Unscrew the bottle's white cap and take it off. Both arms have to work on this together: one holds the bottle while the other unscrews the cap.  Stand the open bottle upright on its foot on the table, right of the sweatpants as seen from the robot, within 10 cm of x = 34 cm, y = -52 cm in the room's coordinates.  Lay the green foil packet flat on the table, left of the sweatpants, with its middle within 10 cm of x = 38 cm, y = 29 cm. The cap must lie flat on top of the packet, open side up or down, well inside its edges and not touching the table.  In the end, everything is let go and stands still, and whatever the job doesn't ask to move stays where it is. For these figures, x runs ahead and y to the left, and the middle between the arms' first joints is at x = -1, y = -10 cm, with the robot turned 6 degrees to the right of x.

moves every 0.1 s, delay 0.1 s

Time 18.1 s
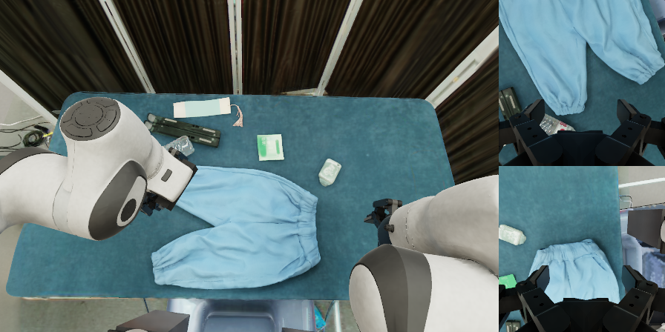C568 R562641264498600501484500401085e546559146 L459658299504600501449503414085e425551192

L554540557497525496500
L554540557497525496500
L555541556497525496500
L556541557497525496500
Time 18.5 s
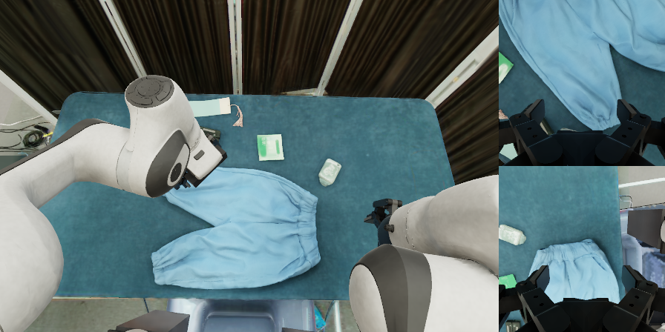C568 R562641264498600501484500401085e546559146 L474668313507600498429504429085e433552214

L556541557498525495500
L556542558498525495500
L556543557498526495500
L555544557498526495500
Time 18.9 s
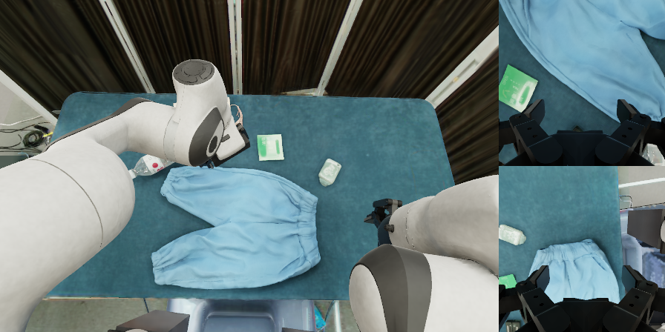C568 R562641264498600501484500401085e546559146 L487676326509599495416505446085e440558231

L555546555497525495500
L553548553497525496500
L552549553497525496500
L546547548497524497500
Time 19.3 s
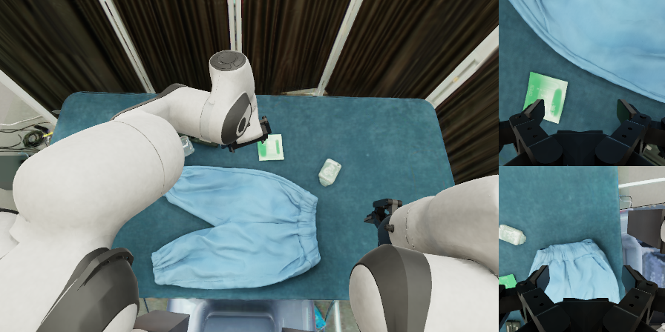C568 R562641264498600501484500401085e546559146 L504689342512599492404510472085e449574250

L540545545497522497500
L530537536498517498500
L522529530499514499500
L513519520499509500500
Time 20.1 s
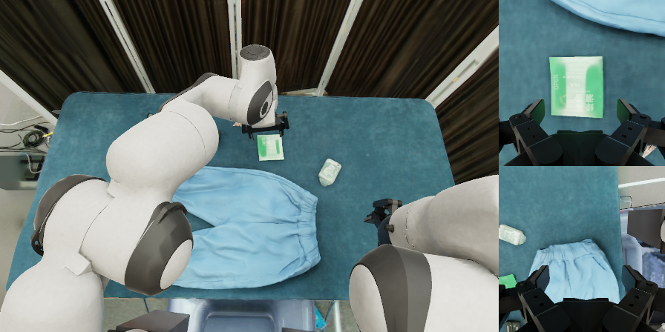C568 R562641264498600501484500401085e546559146 L518703356515598487401514495085e456597266

L500504500499502502500
L500505501
L501505501
L501504501
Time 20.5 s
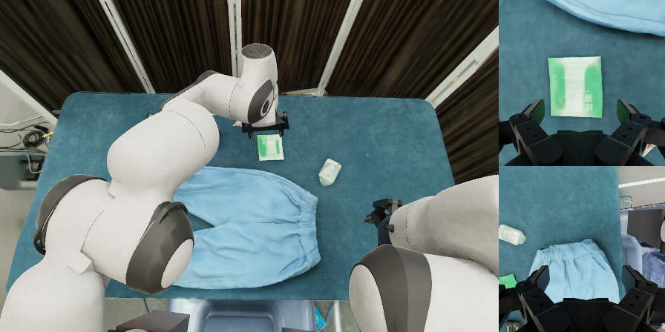C568 R562641264498600501484500401085e546559146 L518703356513598486401513497085e456598266

L501502501
hold
hold
L500498499
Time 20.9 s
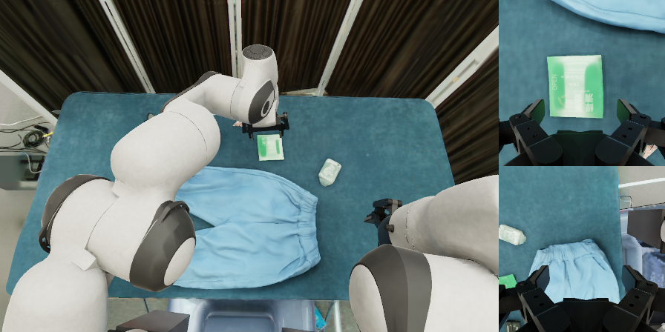C568 R562641264498600501484500401085e546559146 L518704357513598486401513497085e456599267

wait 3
L498499499
L498499499
L498499499
L498499499
L498499499
L498499499
L498499499
L498499499
L498499499
L501507492
L503514486
L504518481
L506517482
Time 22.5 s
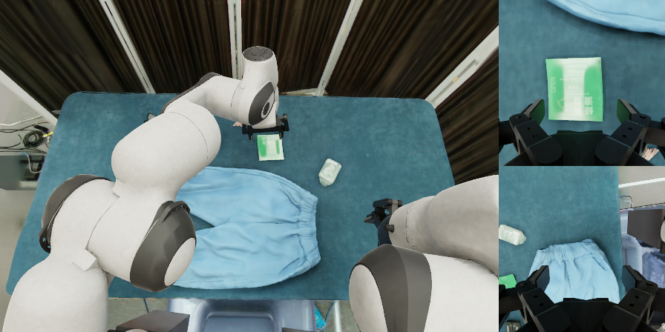C568 R562641264498600501484500401085e546559146 L518706355512598485401512497085e457599267

L506515487
L505512492
L504510497
L504509499502499498500
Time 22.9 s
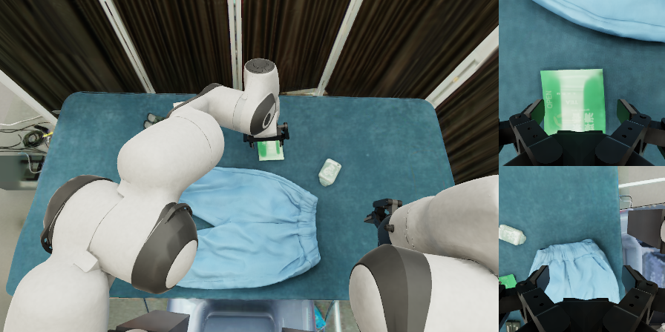C568 R562641264498600501484500401085e546559146 L518711351512598485401511498085e457599266

L504508501502499498500
L505510501
L505511501
L506512502
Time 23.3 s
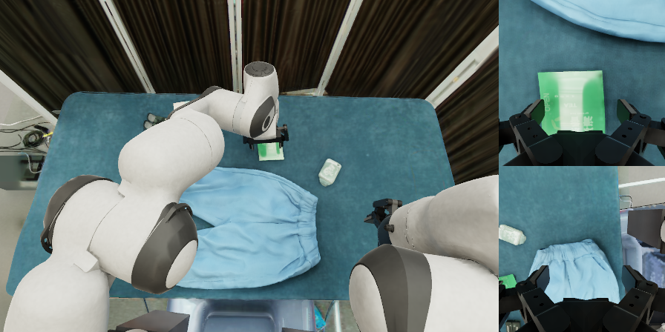C568 R562641264498600501484500401085e546559146 L518713351512598485401512498085e457599266

L506511502
L506509503
L506508504
L506507504
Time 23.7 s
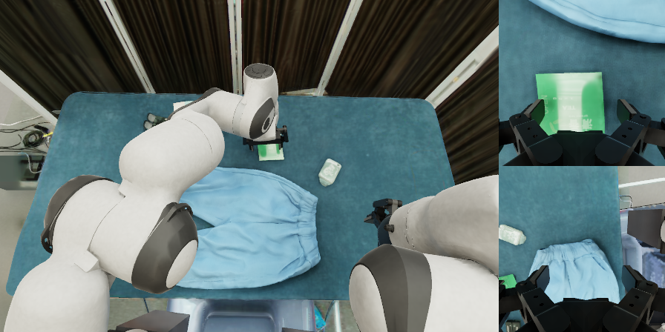C568 R562641264498600501484500401085e546559146 L518713350512598485401512498085e457599266

L506507504
L506507504
L506507503
L505506502
L503503501
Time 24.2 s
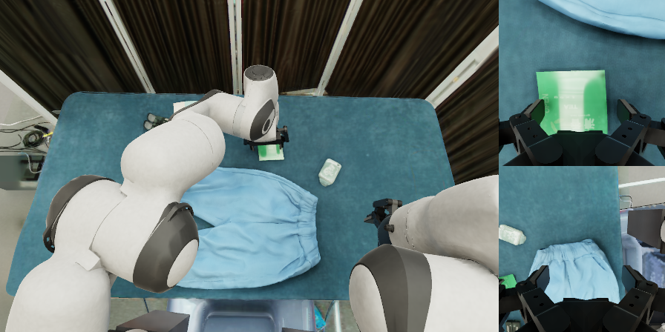C568 R562641264498600501484500401085e546559146 L519715351513598486401513498085e458600267

L502500502
L501499502
L501499502
L503499502
L506500502
L508500502
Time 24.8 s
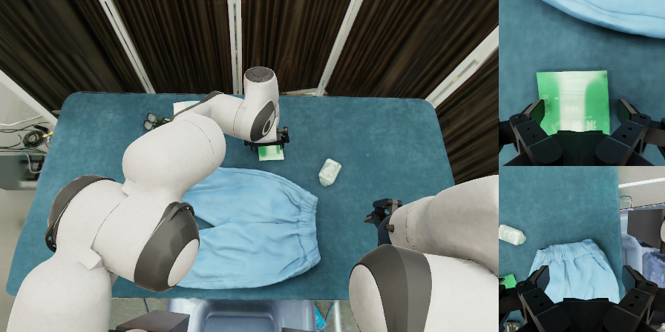C568 R562641264498600501484500401085e546559146 L519716351513598486401513498085e458600267

L509501502
L508501503500499501500
L508502503
L508502503500499503500
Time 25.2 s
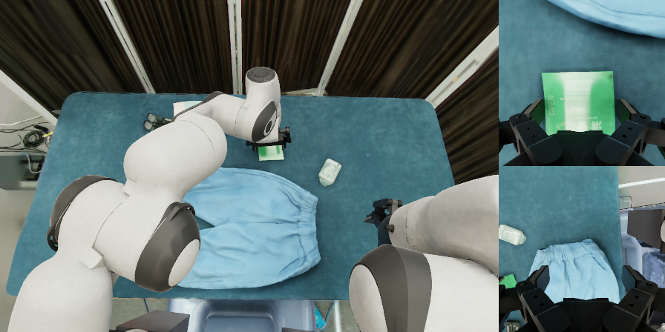C568 R562641264498600501484500401085e546559146 L521715351514598487401514497085e458601267

L508502502500500504500
L507503502500500505500
L505503502499500506500
L504503502499500506500
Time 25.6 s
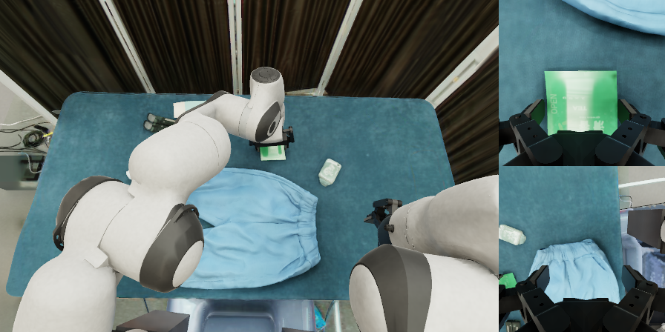C568 R562641264498600501484500401085e546559146 L524716351513598487401513497085e459602267

L503503502499500506500
L502503502499501506500
L502503502499501506500
L502503502500501506500
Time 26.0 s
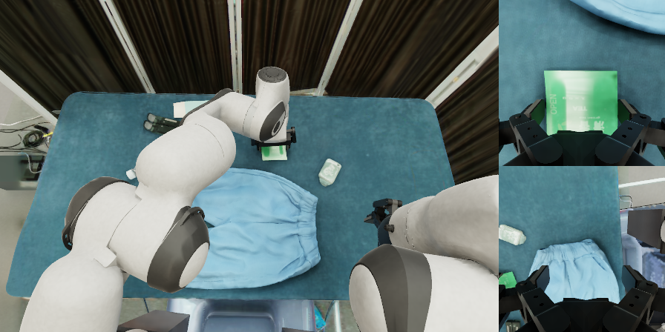C568 R562641264498600501484500401085e546559146 L525716351510599487400509497085e461604267

L502503502500500506500
L501503502500500506500
L501503502500500506500
L501503501499500506500
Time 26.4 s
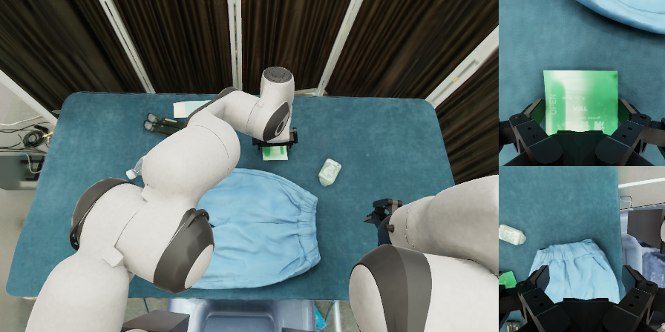C568 R562641264498600501484500401085e546559146 L525716351506599487400506497085e463606267

L501503501499500506500
L500503501499501506500
L500502501500501506500
L500502502500501505500
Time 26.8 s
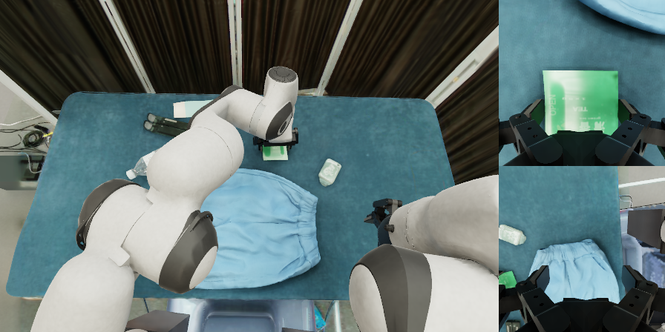C568 R562641264498600501484500401085e546559146 L525717351503599486400503497085e464608267

L500501502500500504500
L499501502500500504487
L499502502500500503487
L499501501500500503488
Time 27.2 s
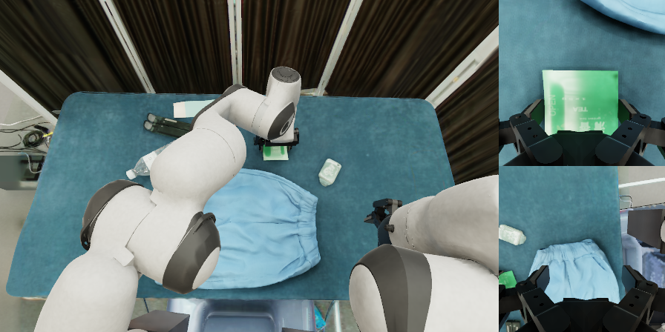C568 R562641264498600501484500401085e546559146 L526717351501599486400501497082e465609266

L499503500500500502492
L498504500500500502494
L498504500500500501494
L498504500500500501495
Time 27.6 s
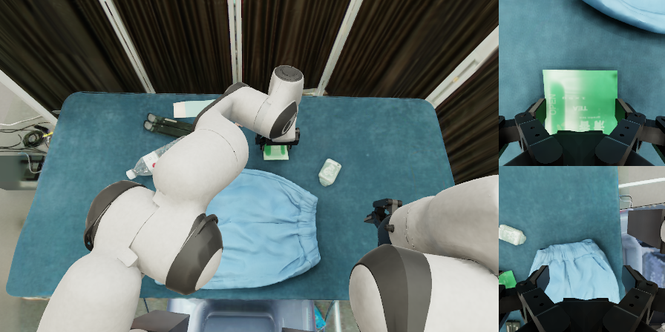C568 R562641264498600501484500401085e546559146 L526716352500599486400500497078e466609266

L498504500
L498504500
L498504500
L496489499500499501482
L494473498
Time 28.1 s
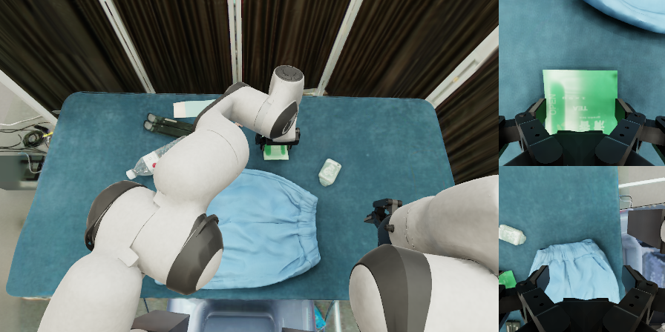C568 R562641264498600501484500401085e546559146 L526716352500599486400499497078e466609266

L485453493500493501490
L475434488500488500490
R479505511501497500500 L462423479499484500490
R459511521501494500500 L451420469498482499490
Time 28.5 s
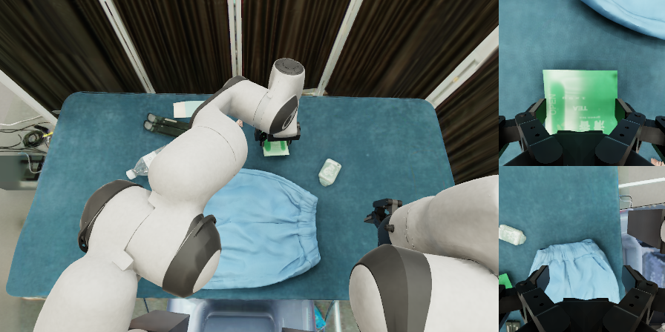C568 R562641264498600501484501401085e546558147 L524709354500599488401499490077e464604265

R439517532502491500500 L437433457497480499490
R428523537501490500500 L429448449497479498490
R425526540500490501500 L424468444497479498490
R426525541499490501500 L422482442498480497490
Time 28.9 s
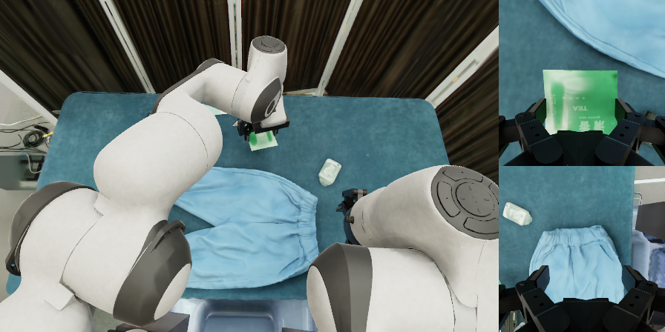C568 R547644271499600505493505400085e547557151 L509691350500599488404497471077e456586258

R427524543499490501500 L422490441499480496490
R427523544499491501500 L424492441500480496490
R426523544499491502500 L425491441500480496490
R425524543499491502500 L426489442500480497490
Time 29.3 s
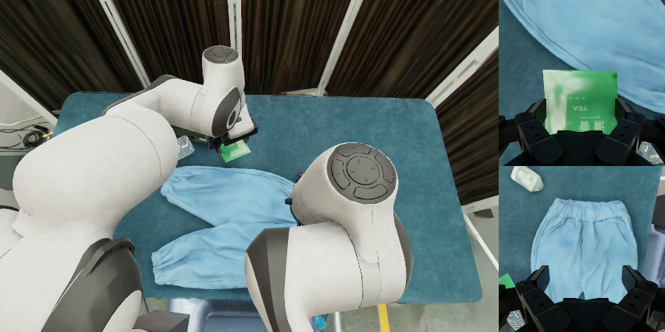C568 R527650282499600506505506400085e547552165 L487689340503599487411496454077e447572249

R425524542499491502500 L428488442501480497490
R425525542500491502500 L429488444501480496490
R425525543500491501500 L430488444502480496490
R427525544500490500500 L430489444502480496490
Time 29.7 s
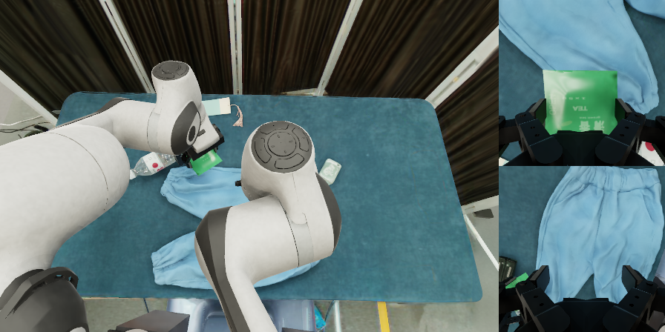C568 R506655293497600508515508401085e544551183 L466689330505599488422496438077e439563240

R427525544500490500500 L430490444502480497490
R426525545500490500500 L432490444502480497490
R426526545501490500500 L434491445502480496490
R425526545501490500500 L435491445503480496490
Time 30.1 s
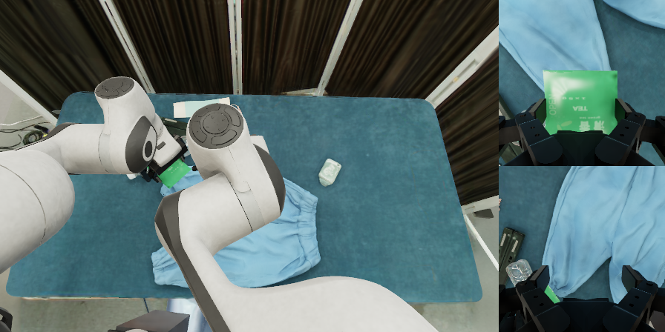C568 R486660303496600508526509404085e541553201 L443687320506599489434496425077e432557230

R425526545501490500500 L436492446503480496490
R425526545501490501500 L437492446503480497490
R425527545501491500500 L438495447503480497490
R426528545501491500500 L439498447503480497490
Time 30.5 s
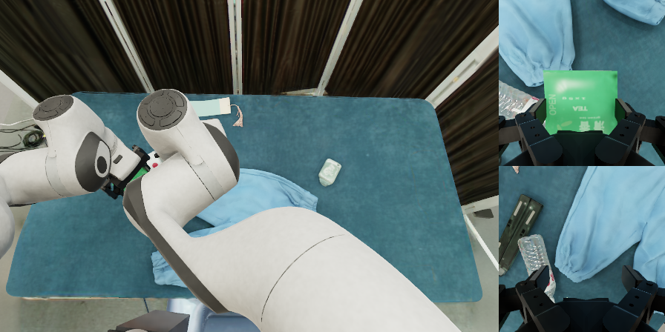C568 R465666314495599510537512408085e535561219 L422686310509599490450496413077e425553221

R427531544501491499500 L443513450503480498490
R428533543501491499500 L448527452503479499490
R436534540501492499500 L458545458503480499490
R443534538501492498500 L468558462502481498490
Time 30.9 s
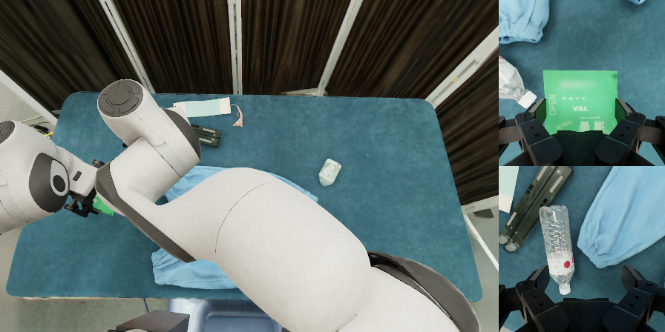C568 R444673325492599512546514412085e526573233 L402690300511599494470498405077e421553217

R457529532501494498500 L479565471501485498490
R467523527501495498500 L485568476500489499490
R480514519501496498500 L492554482499494500490
R490508514501497498500 L497540486
